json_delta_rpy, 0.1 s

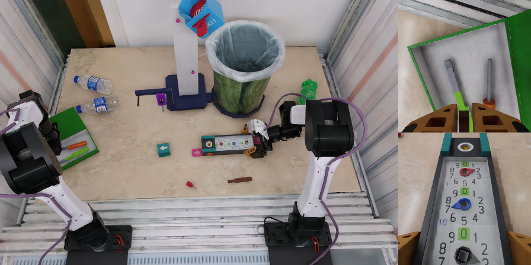R 319 -175 23, -2 86 -50, 100 4 3, 68. L 277 480 72, -6 15 -99, 95 30 -1, 8. Camera -168 -5 967, 49 0 -87, -2 -100 -1

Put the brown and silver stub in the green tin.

{"right": {"grip": 0.29}, "left": {"position": {"x": -0.7, "y": 5.2, "z": -1.3}, "rotation": {"roll": 0.2, "pitch": -0.3, "yaw": 1.2}, "grip": 0.04}}
